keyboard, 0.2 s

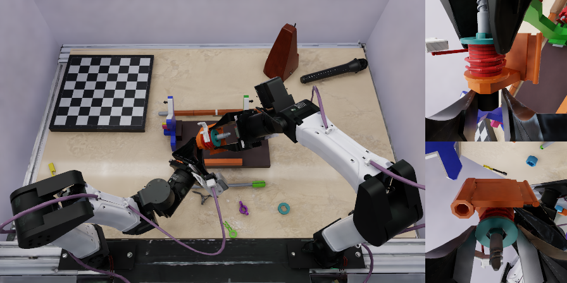R 6 762 423, -71 69 13, 25 42 -88, 46. L -49 788 415, 55 -6 83, 48 84 -25, 25. Camera 957, -1 88 48, 100 1 0

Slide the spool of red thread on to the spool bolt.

R> f1 x12 L> s1 x12
